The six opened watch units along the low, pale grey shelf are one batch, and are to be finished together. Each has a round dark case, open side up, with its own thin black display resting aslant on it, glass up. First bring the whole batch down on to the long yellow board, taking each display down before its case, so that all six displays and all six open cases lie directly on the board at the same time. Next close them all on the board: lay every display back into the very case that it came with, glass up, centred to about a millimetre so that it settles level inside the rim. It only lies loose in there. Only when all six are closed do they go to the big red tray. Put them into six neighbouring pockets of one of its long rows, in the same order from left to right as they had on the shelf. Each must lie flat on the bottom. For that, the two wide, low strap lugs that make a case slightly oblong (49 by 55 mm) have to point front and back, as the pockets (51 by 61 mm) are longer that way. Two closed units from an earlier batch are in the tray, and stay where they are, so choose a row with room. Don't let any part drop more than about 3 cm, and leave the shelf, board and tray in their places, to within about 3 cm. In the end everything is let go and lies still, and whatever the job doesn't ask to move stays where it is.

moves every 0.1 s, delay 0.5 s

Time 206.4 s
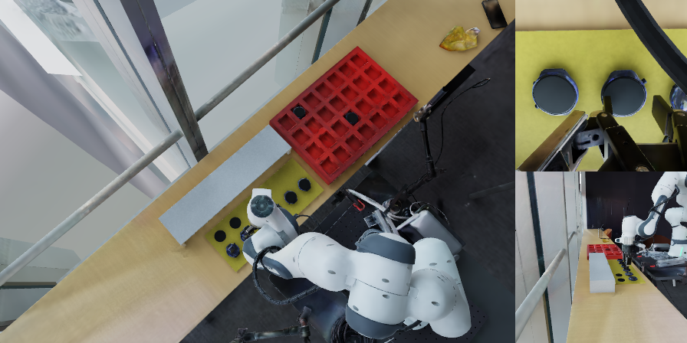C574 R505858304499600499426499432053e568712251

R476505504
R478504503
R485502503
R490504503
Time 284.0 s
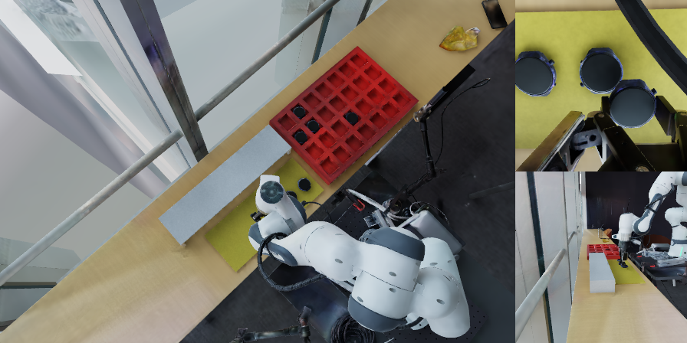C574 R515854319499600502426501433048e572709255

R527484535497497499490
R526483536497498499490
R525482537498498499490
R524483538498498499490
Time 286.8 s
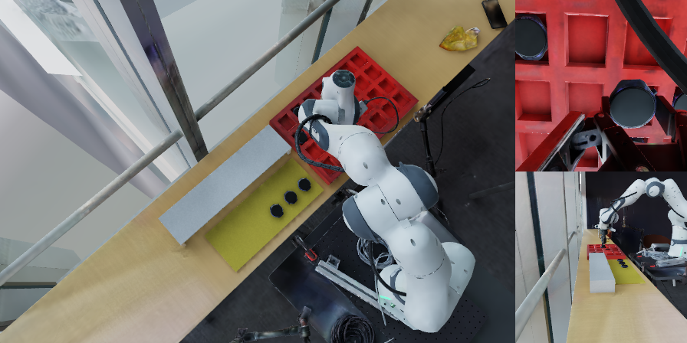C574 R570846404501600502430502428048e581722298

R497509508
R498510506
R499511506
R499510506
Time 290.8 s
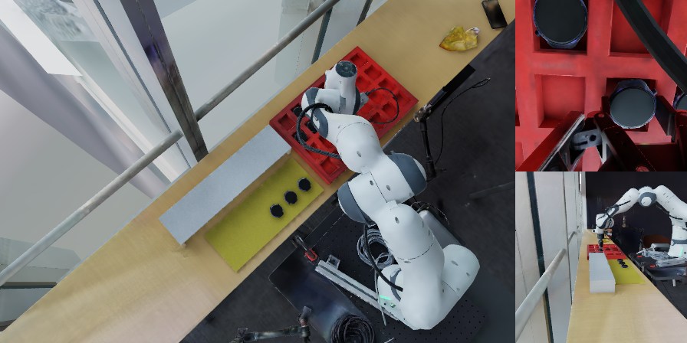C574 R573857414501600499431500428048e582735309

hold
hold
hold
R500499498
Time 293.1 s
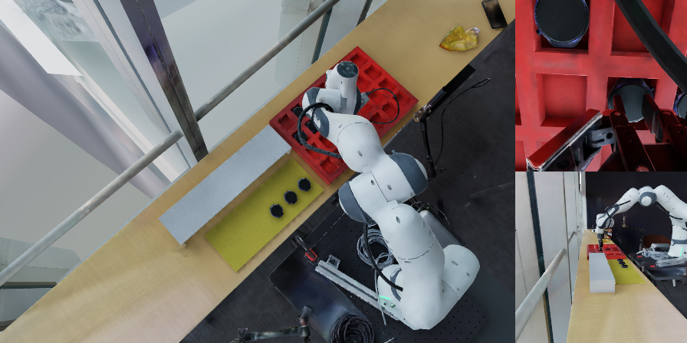C574 R573857414500600500431500428024e582735309

R501503501
R501503501
R501503502
R500502502
R500502502
R500502502
R500502502
R500502502
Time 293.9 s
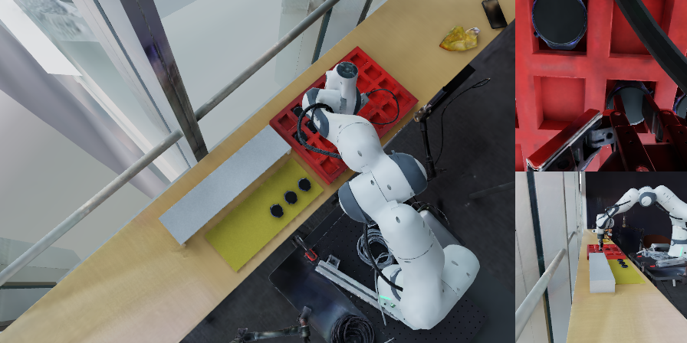C574 R573858414500600500431499428024e582735309

R500501502
R500501502
R500501502
R500501502
R500501502
R500497502
R500493502
R500489502
R501486501
R501482497500500500540
R501479493499500500540
R495479479499501500537
R488478465499501500528
R482480451498501500520
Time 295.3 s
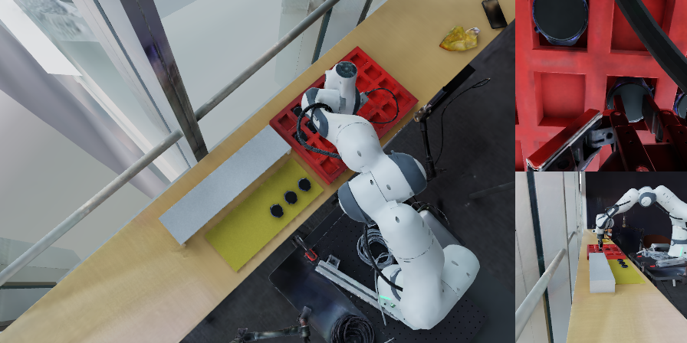C574 R573857415500600500432500427024e582735309

R480483443499503500511
R481484441500504500500
R484486440500505500500
R485486440500505500500
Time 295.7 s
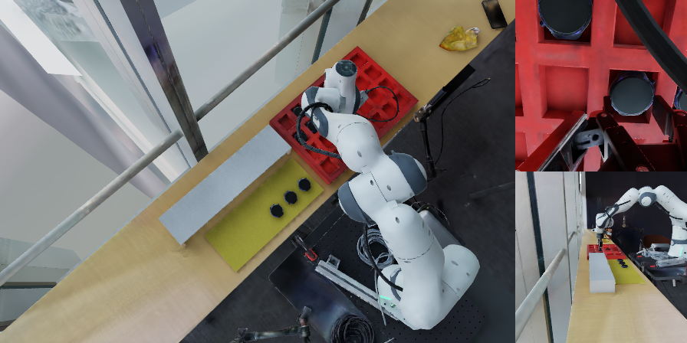C574 R571855414500600501432501426053e581734307

R487486441500505500500
R487486441500505501500
R487486441500505501500
R487487441499505501500
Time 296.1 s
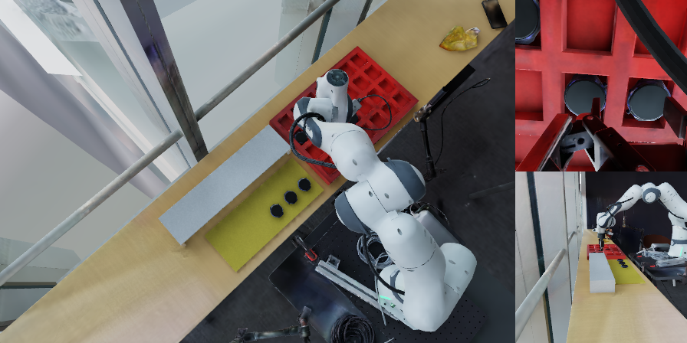C574 R563854402501600500433501426064e577728300

R487487441499505501500
R487487441500505501500
R487487443500505501500
R487488442500505501500
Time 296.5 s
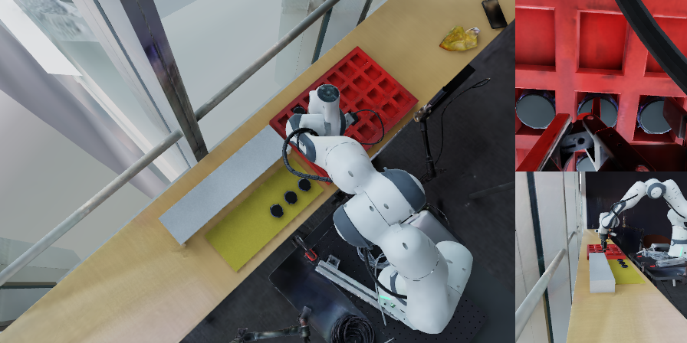C574 R556854389501600500431501427064e575722292

R487489442500505501500
R488490443500504501500
R489491443500504500500
R489492443499504500500
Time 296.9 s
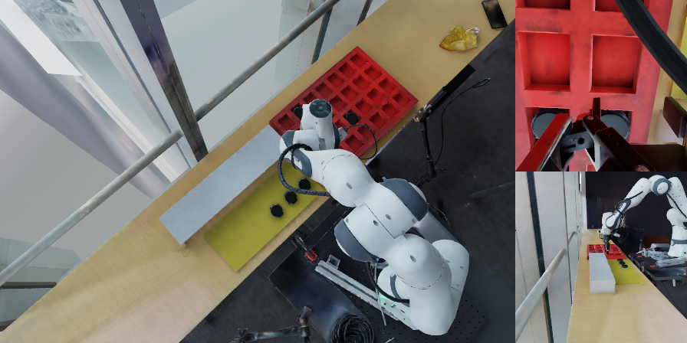C574 R550854375501600500430501428064e574717284

R489492445499505501500
R488494445499505501500
R489495446500505501500
R488496446500505501500
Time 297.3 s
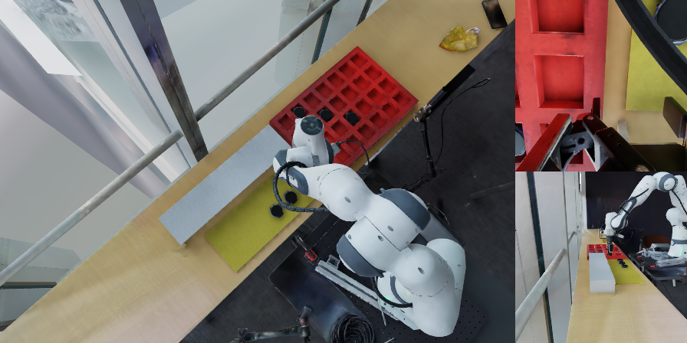C574 R543854362501600501429501429064e573714277

R488496445500505501500
R487497444499505502500
R487497445499504502500
R488498448499504502500
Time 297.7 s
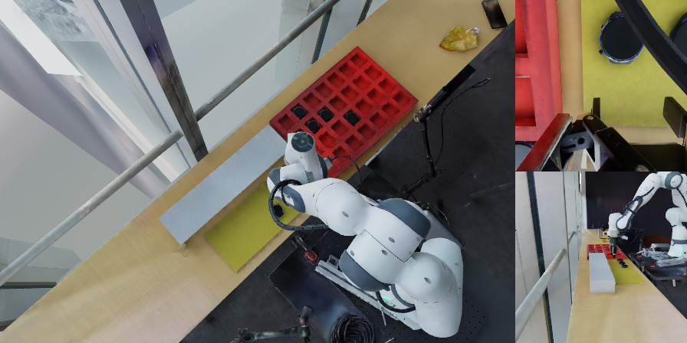C574 R536855349502600500428501431064e573711270

R490497452499504502500
R493497457499504502500
R495496463499504502500
R498496468499504502500
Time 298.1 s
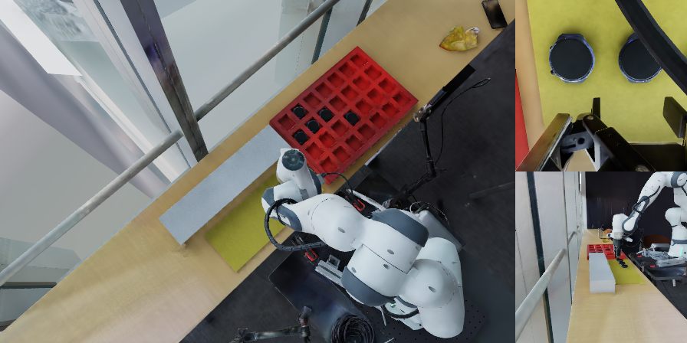C574 R530857336502600501427502432064e572710264

R501494476498504503500
R503496479498504503500
R504497482498505503500
R504498482499504502500
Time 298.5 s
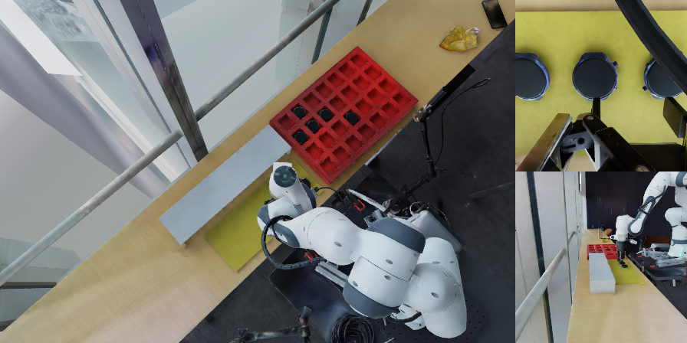C574 R525859326502600501427503432064e571710259

R503500482499504502500
R503501482499504502500
R503502483499504502500
R504501485499504502500
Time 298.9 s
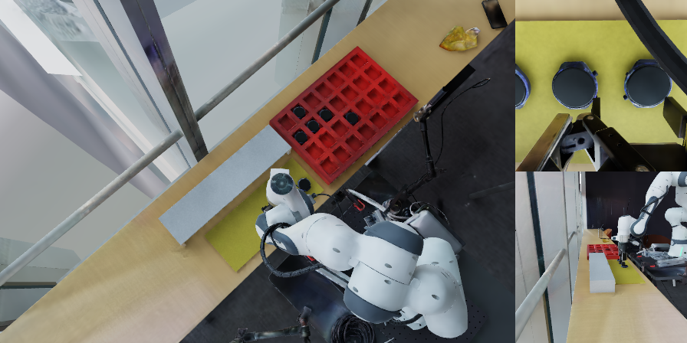C574 R523860322502600501427502432064e571710258

R505500489499504501500
R506499491499504501500
R507498493500504501500
R506498493500504501500
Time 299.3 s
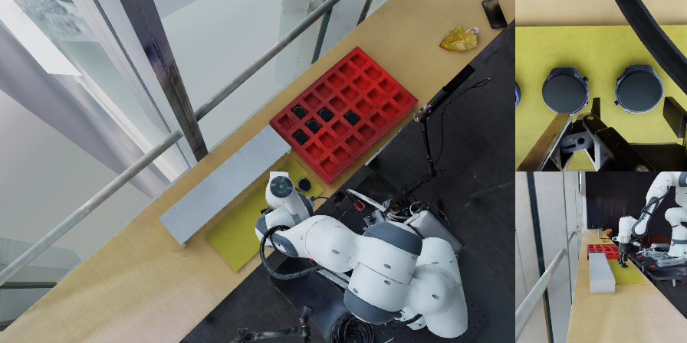C574 R522861319501600501427501432064e570710257

R506498493500504501500
R506498492499503501500
R504497493
R502495494
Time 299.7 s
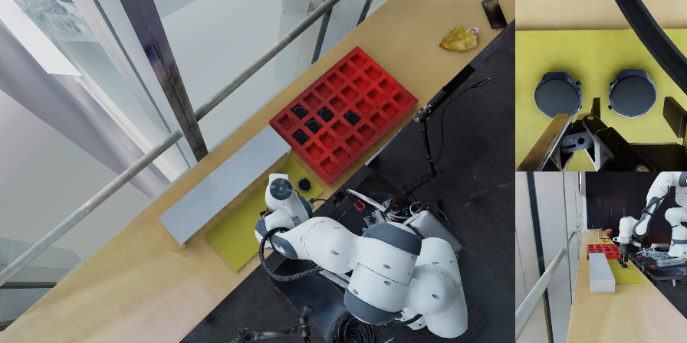C574 R522861318501600500427501432064e570710257

R500494496
R499495497
R499497499
hold
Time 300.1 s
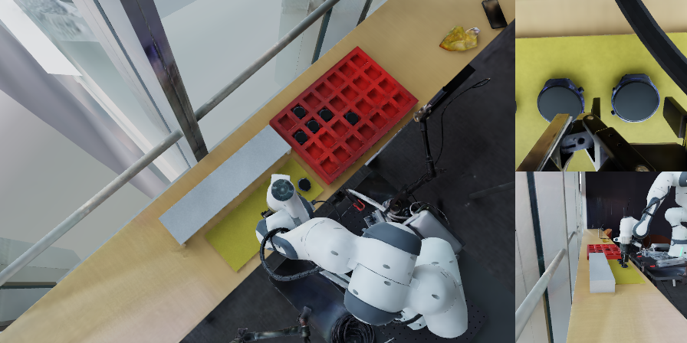C574 R524862317501600500425501434064e571710257

hold
hold
hold
hold
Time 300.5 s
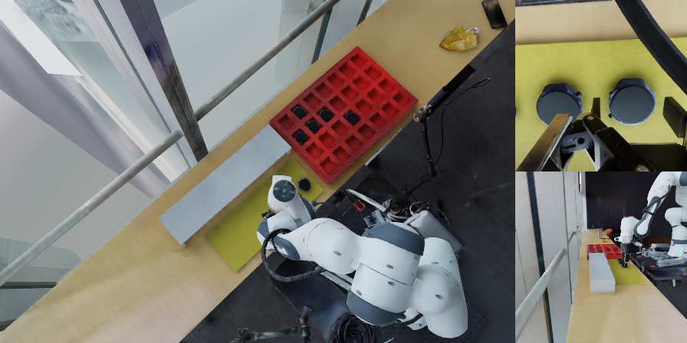C574 R523861316500600500424500435064e572709257

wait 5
R499503502500497499500
R498505502500495499500
R498506502500495500500
R498506502500496500500
R497506503
R497505504
R496504504
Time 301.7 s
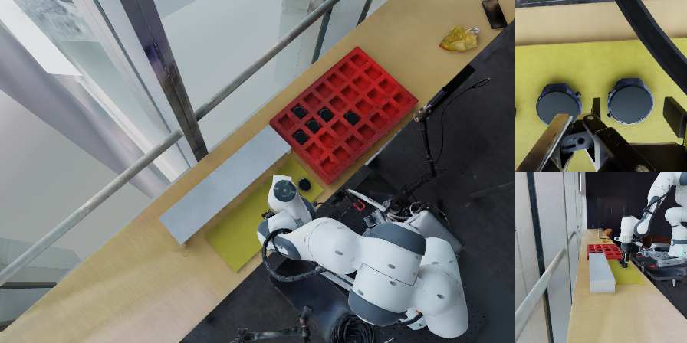C574 R524861316500600500425500434064e572709257

R496503504
R496503505
R496503505
R496503504
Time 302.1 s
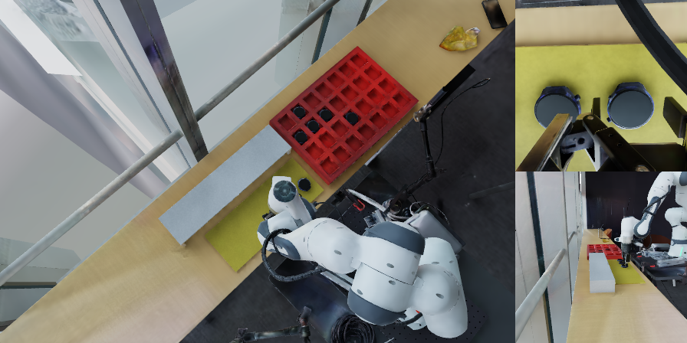C574 R524862315501600499426500433064e572709257

R497502503
R498501501501500500460
R499500500501500500460
R500500499500500500460
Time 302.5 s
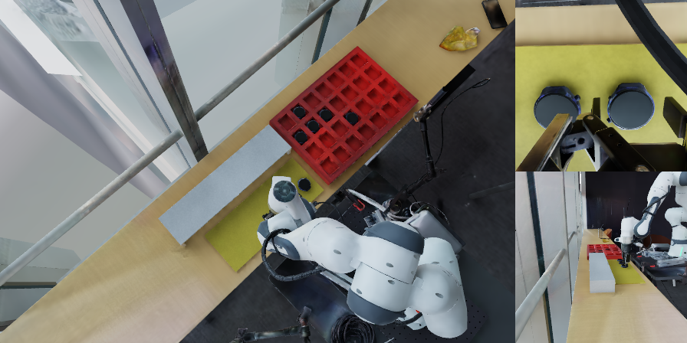C574 R524862316500600499427500432064e571710258

R500499499500500500460
R501499499500500500460
R501499499500500500460
R501499499500500500460
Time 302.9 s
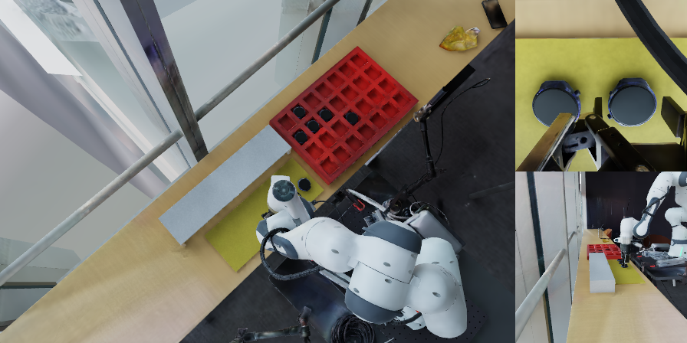C574 R523863317500600500427500432052e571710258

hold
hold
hold
hold
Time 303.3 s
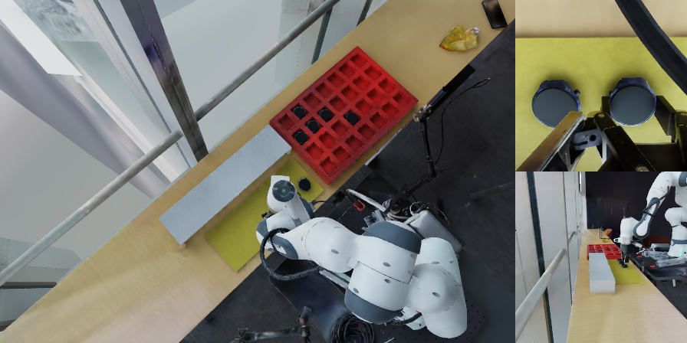C574 R523863317500600500427500432048e571710258

R501494499
R501488499
R506479508
R512471517
R520471527
R526473532
R529478533497499499490
R530482534497498499490
R530485535497498499490
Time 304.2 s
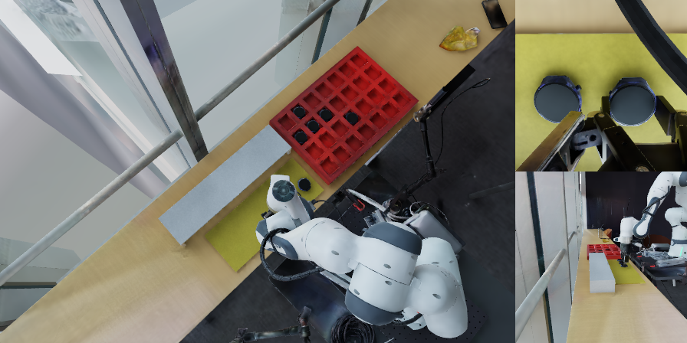C574 R523860319499600502427501431048e572710258

R528486535497498499490
R526487536497498499490
R525486538497498499490
R524486539497498500490
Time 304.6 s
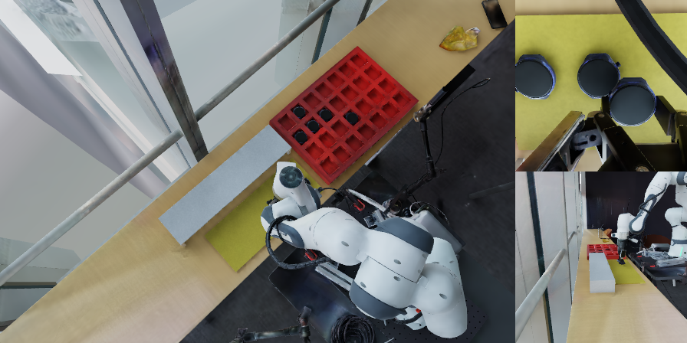C574 R529855331499600503427501432048e575707261

R524487540497498499490
R525489541498498499490
R524491541498498499490
R525494542498497498490
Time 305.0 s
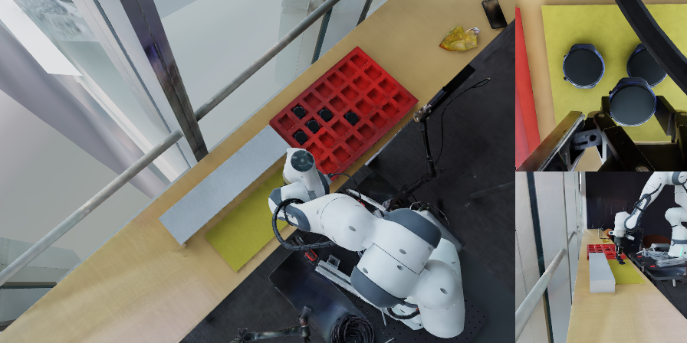C574 R538852342500600502427501432048e577707266

R526496544498497498490
R525498544498498498490
R526500545498498497490
R525501545498498498490
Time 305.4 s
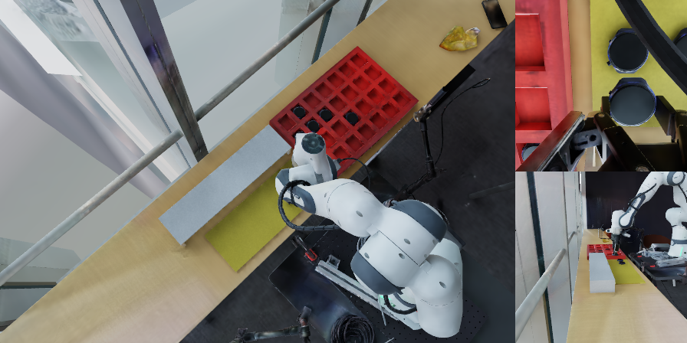C574 R544849354498600502427500431048e579707272

R524502544498498498490
R524503545498498498490
R523503545498498498490
R521504544
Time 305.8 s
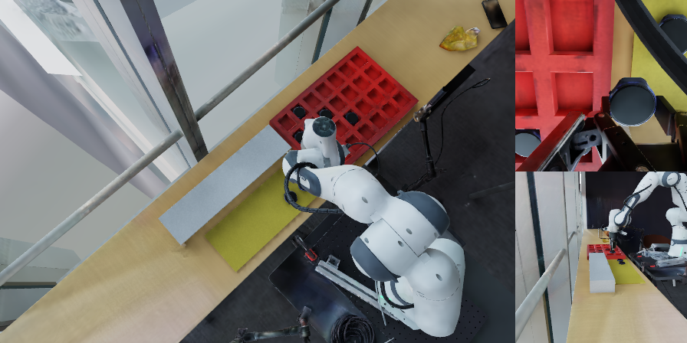C574 R552848366498600501428500430048e580708277

R521504545
R521504545
R521504545
R521505545498498500490
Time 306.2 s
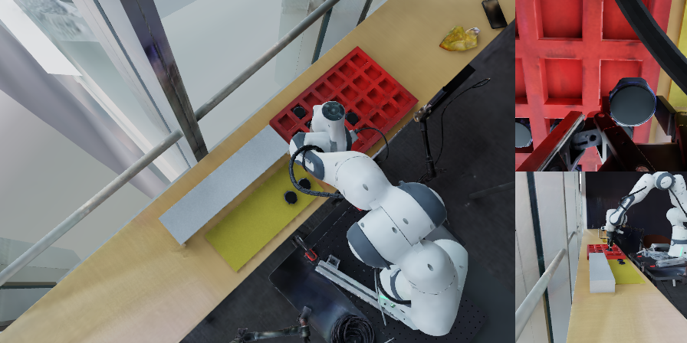C574 R560847378499600502429501430048e580712284

R522505546
R521505545
R521505545
R521504546
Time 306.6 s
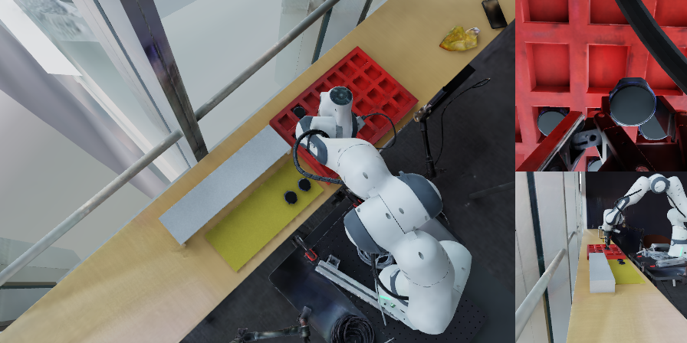C574 R567847391500600502429501429048e580716291

R521505545
R520506544
R518508540
R515509535498498500490
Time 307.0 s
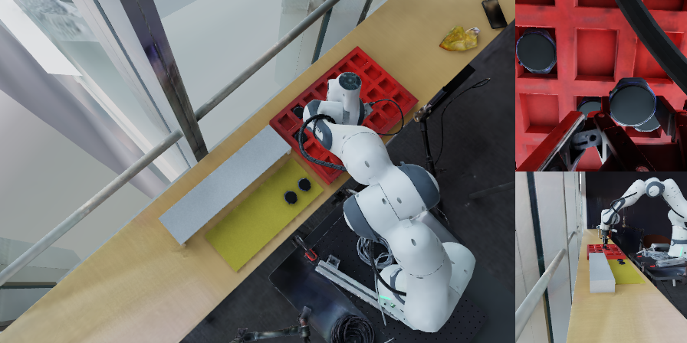C574 R575847403500600502430502428048e582722299

R512509530
R509508525
R506506517
R504507513
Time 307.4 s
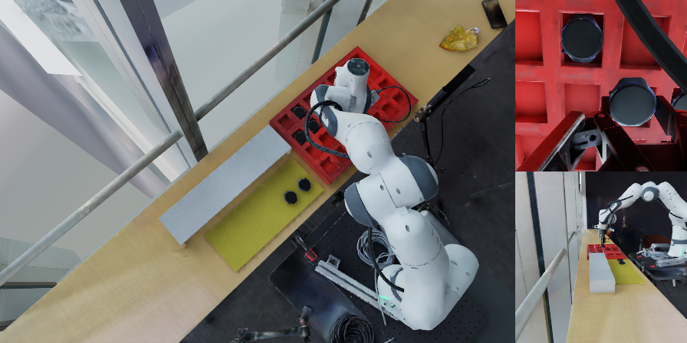C574 R581847415500600502430501428048e585728306

R503509509
R502510507
R503511507
R504511507
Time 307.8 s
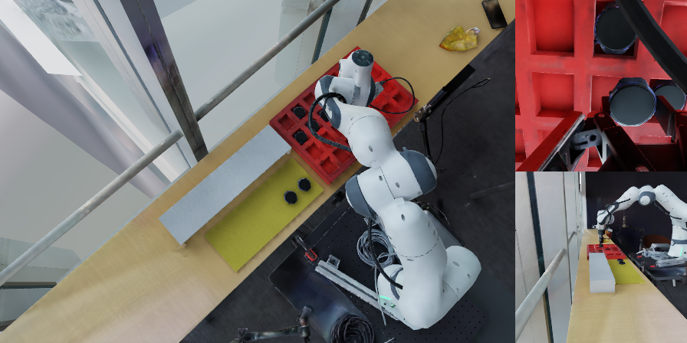C574 R585849422501600502431502427048e587733311

R504511507
R504509505
R503506504
R502503503
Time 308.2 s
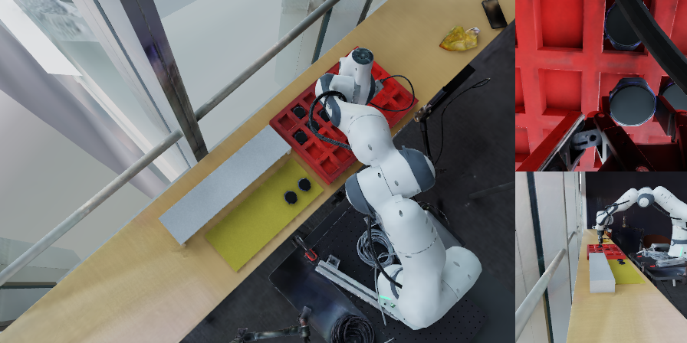C574 R585851424501600502431502427048e587736313

R501502502
R501501501
R501501501
R502501501
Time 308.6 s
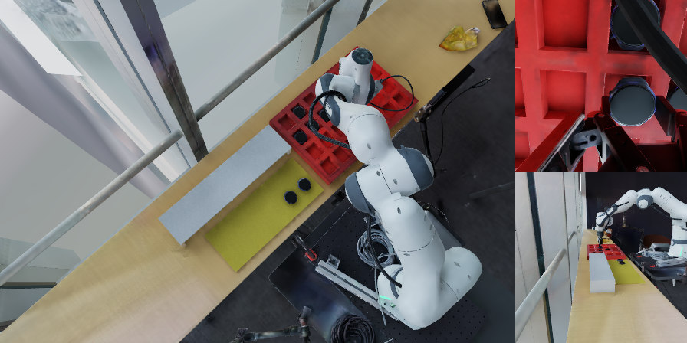C574 R586854425501600502432502427048e588738315

R502501501
hold
hold
hold
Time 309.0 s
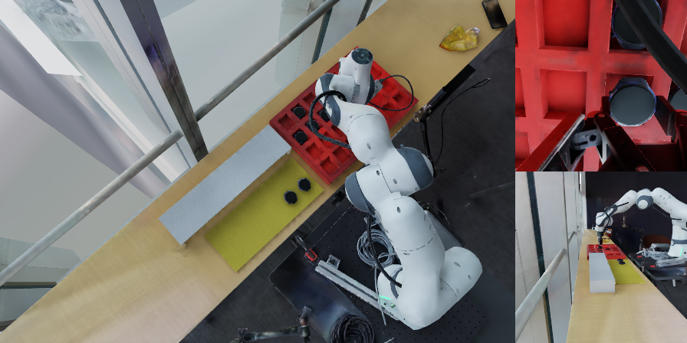C574 R586854426500600501432501427048e588739315

hold
hold
hold
hold
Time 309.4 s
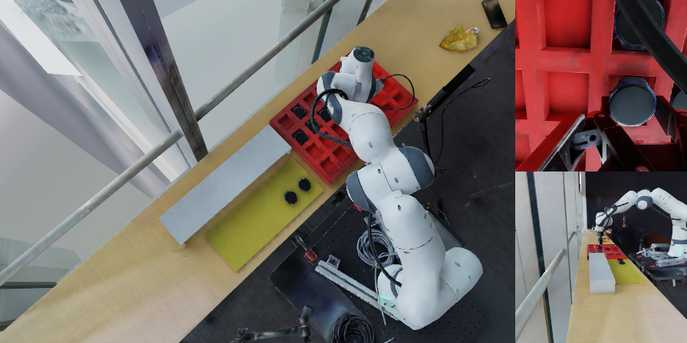C574 R586854426500600500431500427048e589740316

R500501500
R498502501
R498503502
R499505502
R499505502
R500506501
R500505501
R500505501
